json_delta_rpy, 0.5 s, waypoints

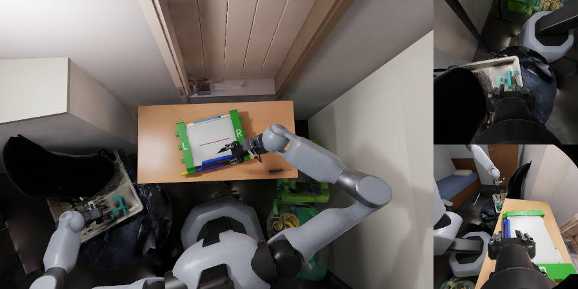R 388 -126 125, 6 70 -71, 100 -8 0, 45. L 328 498 -163, 1 -18 -98, -100 -6 0, 34. Camera 284 -81 1363, 13 -4 -99, -31 -95 0

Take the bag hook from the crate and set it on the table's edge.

{"right": {"position": {"x": -0.1, "y": -0.1, "z": 0.0}, "rotation": {"roll": 0.0, "pitch": 0.1, "yaw": 0.1}, "grip": 0.51}, "left": {"position": {"x": -1.3, "y": -0.3, "z": -24.4}, "rotation": {"roll": 0.5, "pitch": 0.2, "yaw": 0.5}}}
